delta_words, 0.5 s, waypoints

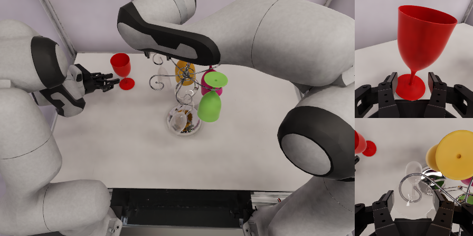R -65 582 573, 4 99 12, 99 -2 -16, 57. L -297 861 702, 70 41 59, 69 -17 -70, 47. Camera 947, 0 87 50, 100 1 0

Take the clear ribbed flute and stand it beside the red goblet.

R left 7 up 9 away 6 tipnear 4 ccw 1 tipleft 4 close 40 L left 7 up 41 near 12 tipnear 6 ccw 2 tipright 9 close 1
